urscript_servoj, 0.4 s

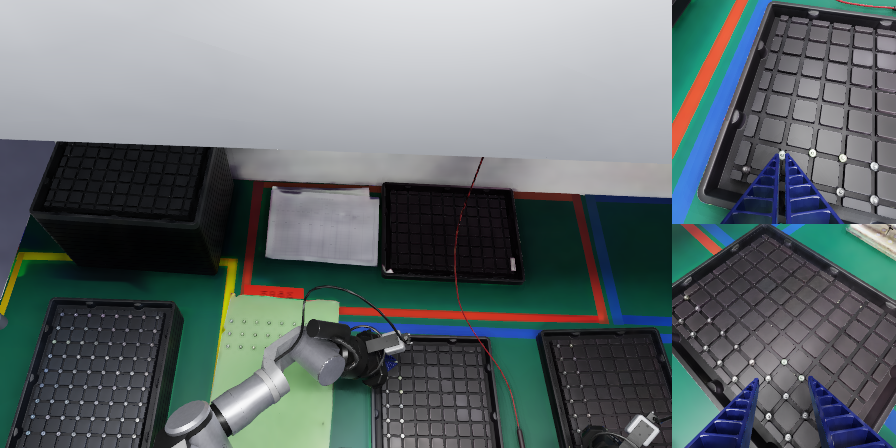R joints 24 -34 -25 -121 -20 61 -52, 263 -567 107, 53 -47 -71, -67 -74 0, 47. L joints -52 17 -50 -65 68 44 129, 424 -121 47, 17 -69 -70, -97 -24 0, 7. Camera 66 33 1302, 50 -1 -87, 3 -100 2
servoj([0.4145, -0.5899, -0.4290, -2.1085, -0.3447, 1.0686, -0.9024]) # right
rq_move(139) # right
servoj([-0.9027, 0.3018, -0.8647, -1.1373, 1.1805, 0.7725, 2.2489]) # left
rq_move(237) # left

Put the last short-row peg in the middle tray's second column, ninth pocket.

servoj([-0.9162, 0.2605, -0.8664, -1.0665, 1.1914, 0.7524, 2.2819]) # left
rq_move(246) # left
